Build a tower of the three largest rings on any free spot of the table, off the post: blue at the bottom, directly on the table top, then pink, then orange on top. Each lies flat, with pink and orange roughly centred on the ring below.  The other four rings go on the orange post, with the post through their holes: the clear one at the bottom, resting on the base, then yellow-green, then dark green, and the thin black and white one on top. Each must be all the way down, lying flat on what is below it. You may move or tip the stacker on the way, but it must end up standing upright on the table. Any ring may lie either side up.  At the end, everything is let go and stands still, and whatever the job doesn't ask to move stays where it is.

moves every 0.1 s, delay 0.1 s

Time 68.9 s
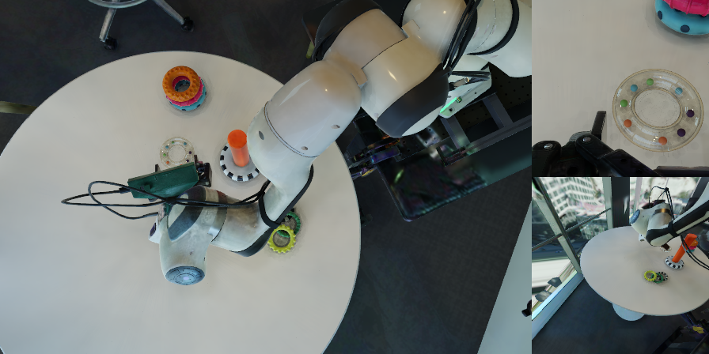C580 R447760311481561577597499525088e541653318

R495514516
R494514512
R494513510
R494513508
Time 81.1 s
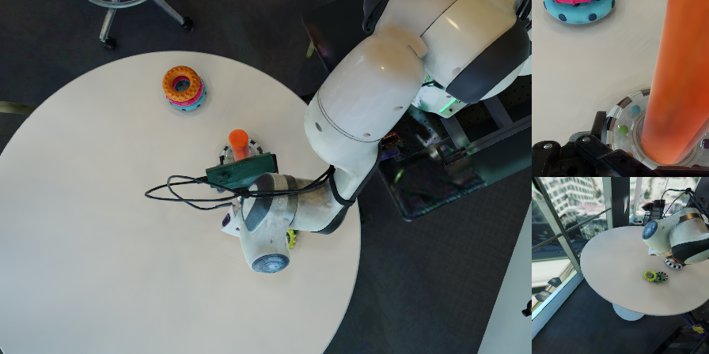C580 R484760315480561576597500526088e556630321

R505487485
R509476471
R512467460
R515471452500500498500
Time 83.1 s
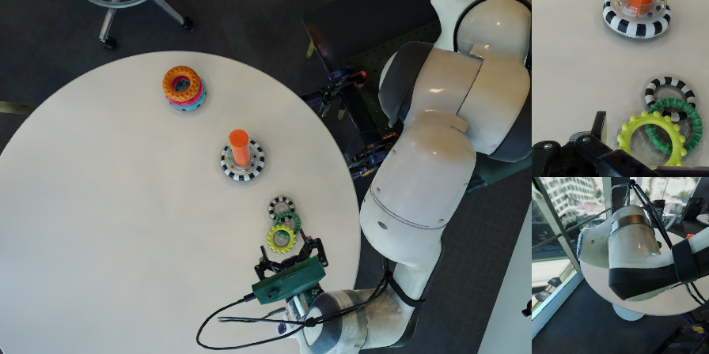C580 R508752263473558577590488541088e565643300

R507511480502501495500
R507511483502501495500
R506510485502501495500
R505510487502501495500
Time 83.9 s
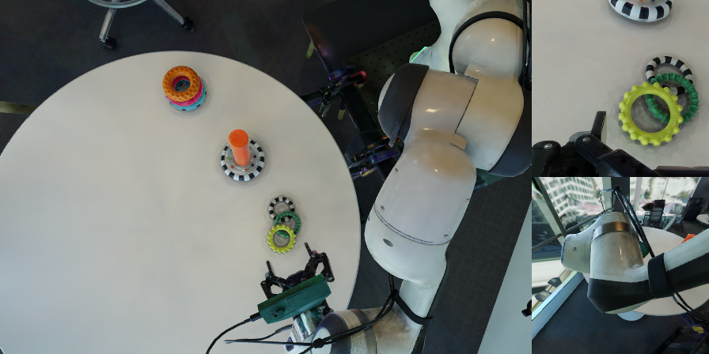C580 R511753256473558577589485543088e566648296

R503508495501502496500
R502508496501502496500
R502508497501502496500
R502508497501502496500
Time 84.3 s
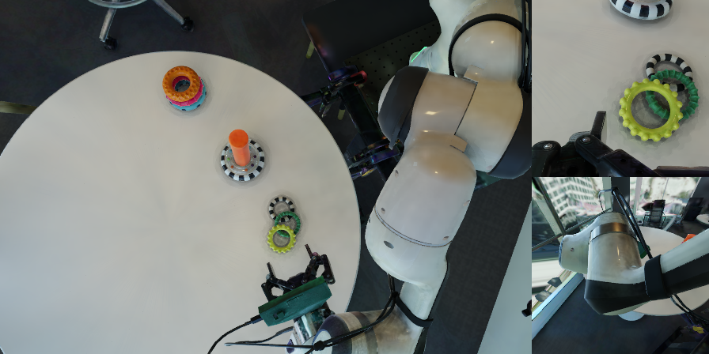C580 R511754255474558577589484542088e566650296

R501507497501501497500
R500505497
R499503498
hold
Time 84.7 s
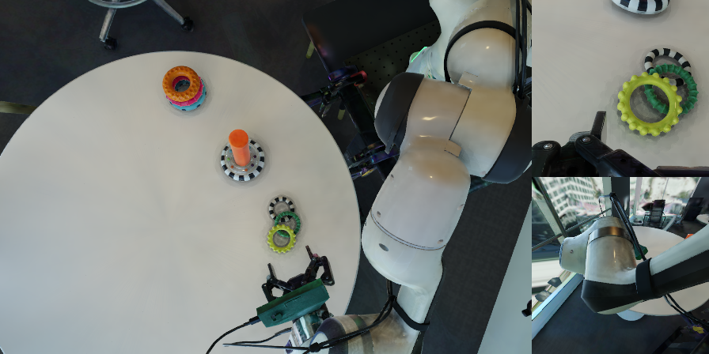C580 R512756255476557578589481542088e566652295

hold
R500498500
hold
hold
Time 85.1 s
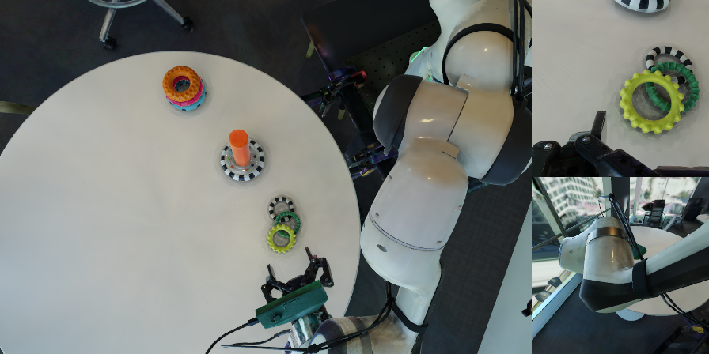C580 R511756254476558578589481541088e566652295

R500499502
R500499502
R500499502
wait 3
R501501504500492500500
R502503507500484500500
R501505509500476501500
R500504511499472501500
R500503513499470501500
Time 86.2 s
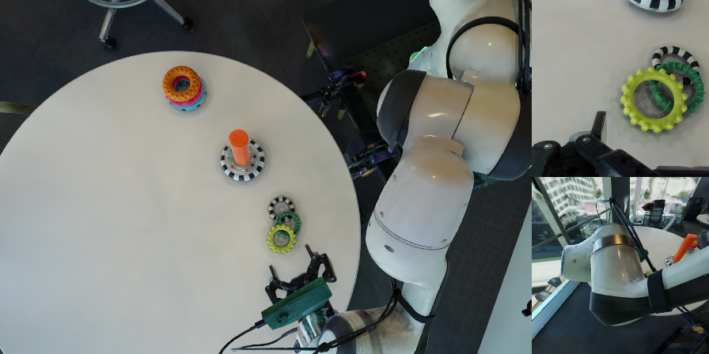C580 R512758255464557574581480555088e567648296

R500502515499470500500
R496504518499472500500
R493506520499476500500
R492506518499482499500
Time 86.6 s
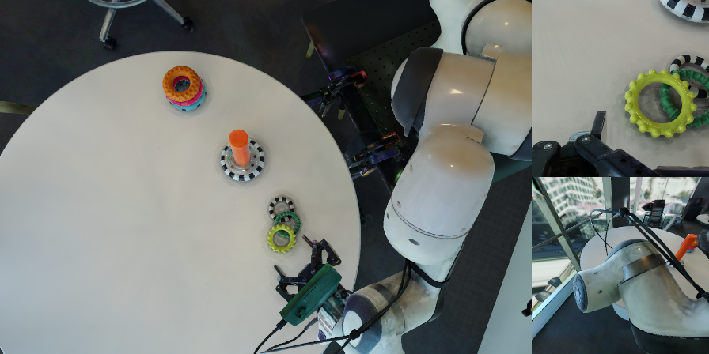C580 R512760258446557562565480574088e569640300

R491506515499488499500
R490505510498492500500
R490504506498494500500
R490504504498496500500
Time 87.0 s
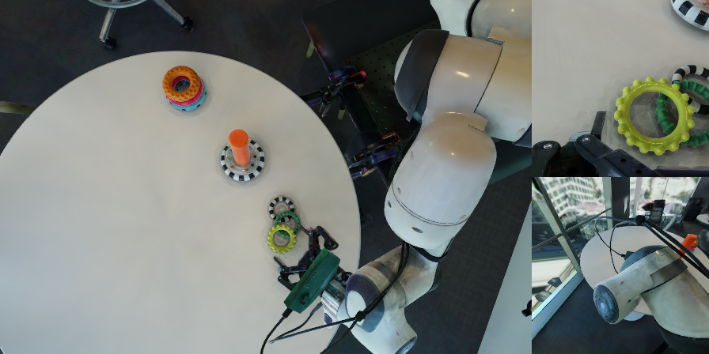C580 R510762263442557559559479578088e569636303

R490504503498497500500
R489505503498497501500
R489505502498496501500
R490505501498496501500
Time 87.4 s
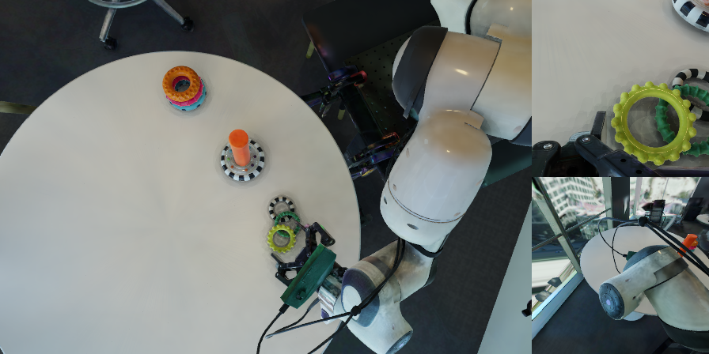C580 R509764265442557559559479578088e568636304

R493504499498497501500
R494502498498497501500
R494502496498497501500
R495502496498497501500
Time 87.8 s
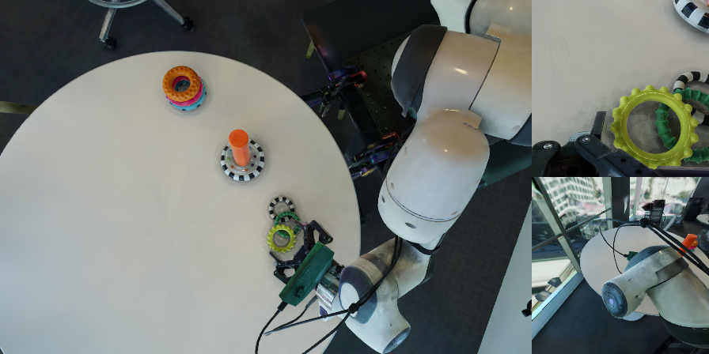C580 R508764266442557559558479578088e568636304

R495502496498497501500
R496501498498498501500
R497500499
hold
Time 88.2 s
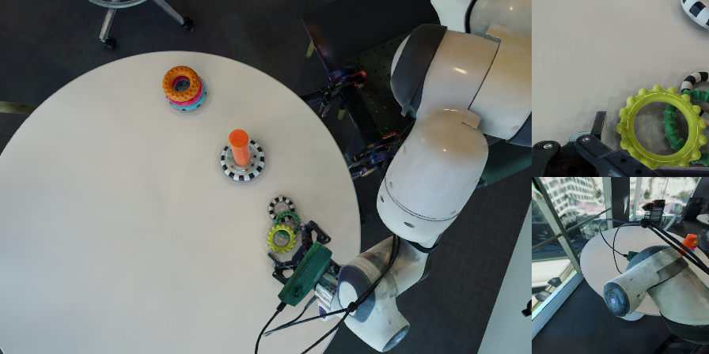C580 R507765265441558556557480580088e568636304

R500498499
R501498499
R502498499
hold
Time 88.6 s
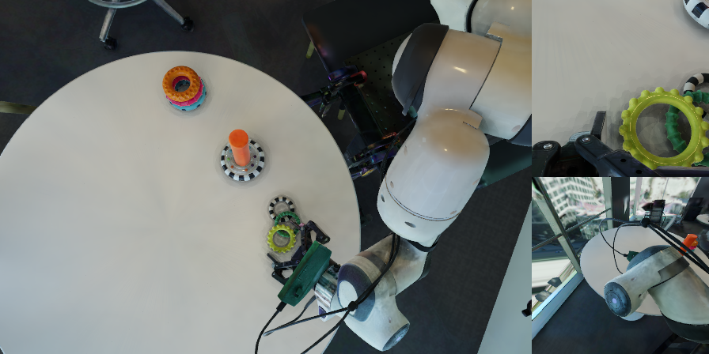C580 R507765265440558556557481580088e568636304

hold
hold
hold
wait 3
R500500500500500500460
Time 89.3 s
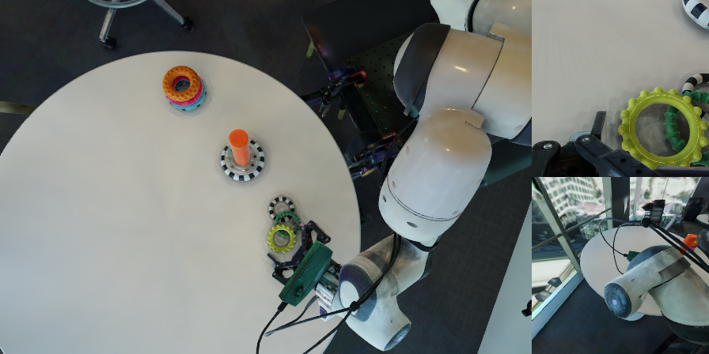C580 R507764265440558556557481580088e569636304

R500500500500500500460
R500500500500500500460
R500500500500500500460
R500501500500500500460
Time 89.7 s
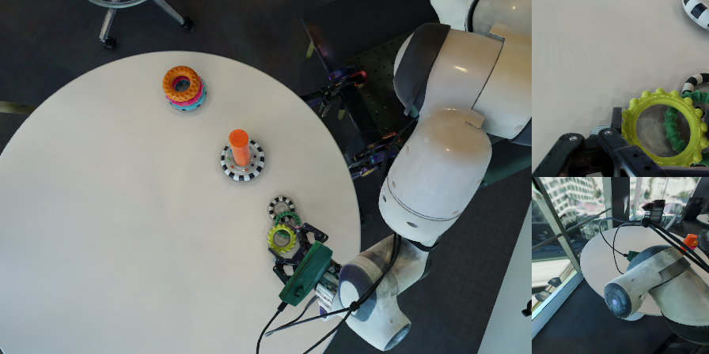C580 R507764265440558556557481580065e569636304

R500501500500500500460
R500501500500500500460
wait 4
R500492500
R500484500
R498468506499501500490
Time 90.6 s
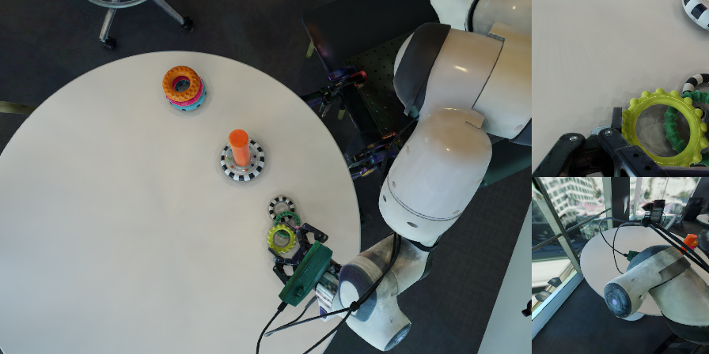C580 R507764264440558556557481580065e569634305

R496454512499503499490
R490443527497506499490
R486437539496509498490
R484436548495510498490
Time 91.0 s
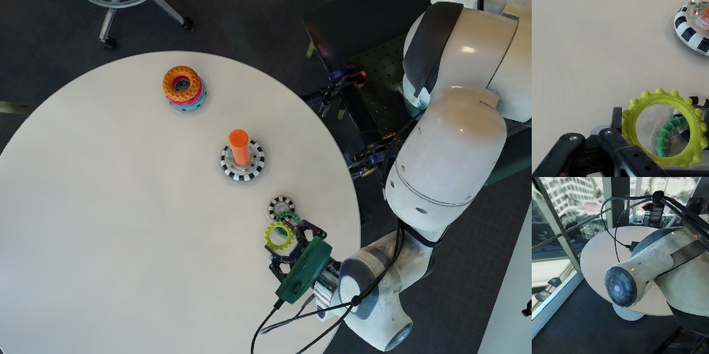C580 R503751268441559556561486578065e571627311

R484437551494510498490
R486440551493510498490
R487442549492510498490
R487443548492509498490
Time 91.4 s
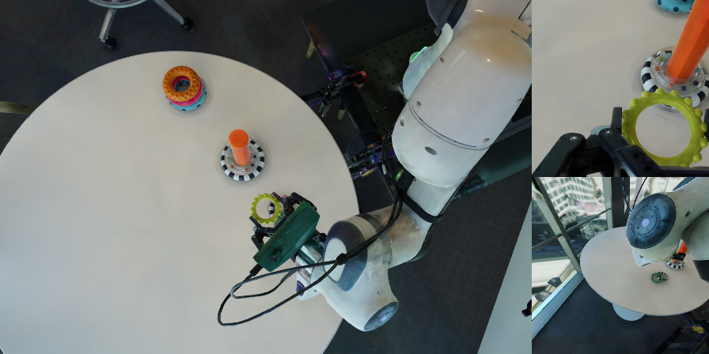C580 R496733282448561559570491571065e576616324

R486443546492509498490
R487453544492508497490
R487463542493507497490
R489473538493506497490
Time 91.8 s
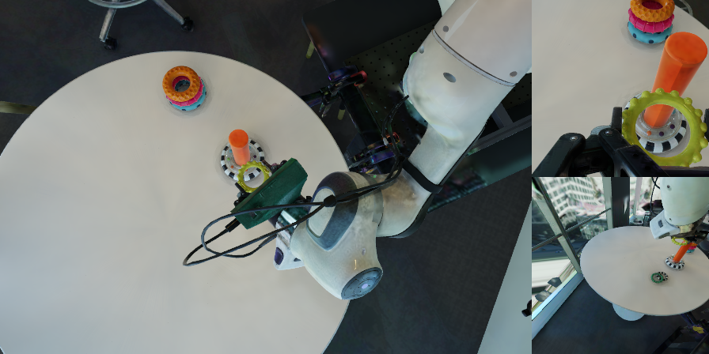C580 R490718296453565560577497564065e582609335

R493484526495504497490
R494492522496503497490
R495496518497502498490
R494499517497502498490
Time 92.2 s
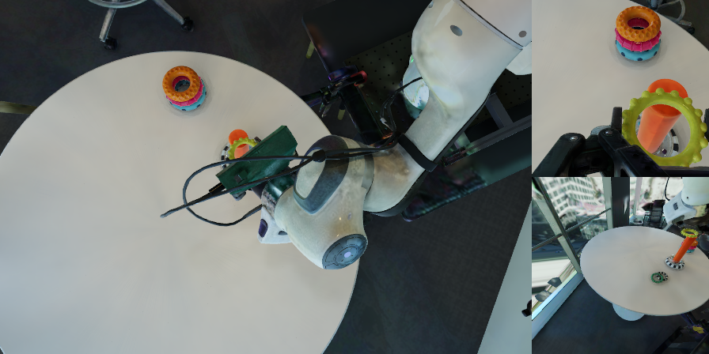C580 R487714305456567560580499560065e586607340

R494499516497502498490
R494498513497501498490
R494497511497501498490
R495496509498500498490
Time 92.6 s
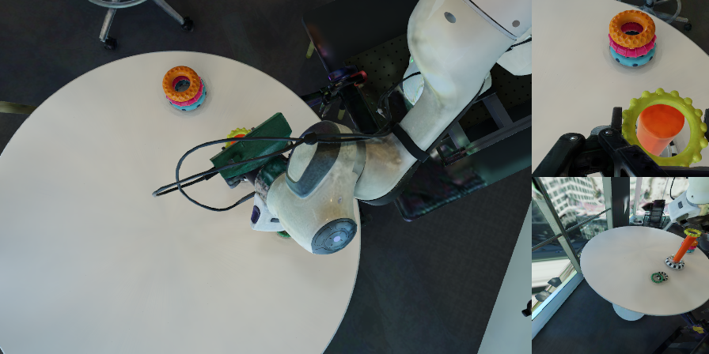C580 R486715309458569559582500557065e586606342

R495496508498500498490
R496496508498500498490
R496496507498500498490
R497496505498499497490
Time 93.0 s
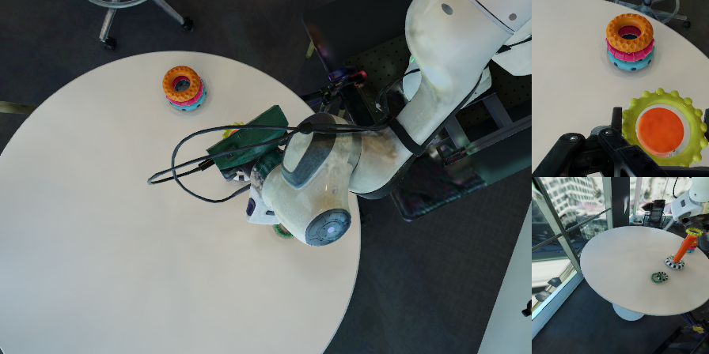C580 R485715312459569559583501556065e586606343

R497497503499499497490
R498497501499499497490
R499497499
R499497499
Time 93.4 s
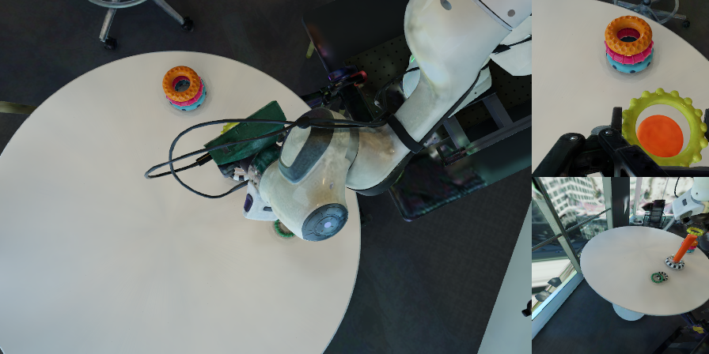C580 R484715313459569559583501556065e586606343

R499497499
R499497499
R499497499
R499498498
